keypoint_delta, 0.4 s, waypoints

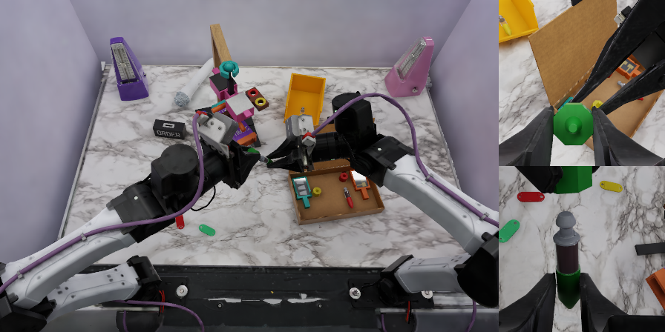R 58 676 405, -96 27 -1, -8 -24 97, 13. L 12 621 390, 69 12 71, 72 -22 -66, 21. Camera 936, 1 87 50, 100 -1 0

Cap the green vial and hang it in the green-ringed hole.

R500500500499497513501503487 L506508503493503506510498491
